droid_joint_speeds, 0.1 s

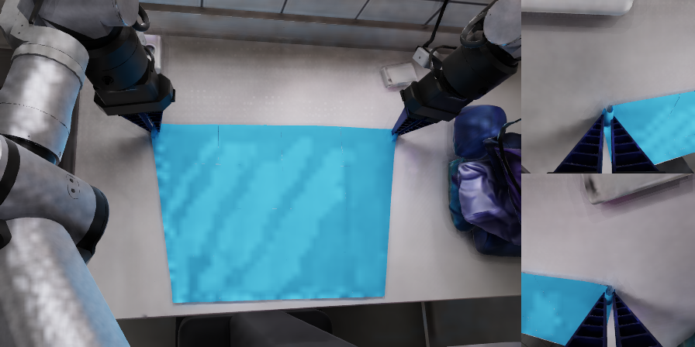R joints -59 -35 34 -44 -72 92 -78, 401 -217 17, -18 27 -95, -6 -96 -26, 10. L joints -56 41 -35 -46 74 91 81, 398 254 18, -19 -25 -95, 5 -97 25, 11. Camera 154 200 724, 22 -18 -96, -4 -98 18

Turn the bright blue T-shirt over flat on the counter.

[0.28, -0.28, -0.07, -0.87, -0.01, -0.02, 0.39, 1.00, 0.28, 0.27, 0.10, -0.80, 0.02, -0.08, -0.37, 1.00]
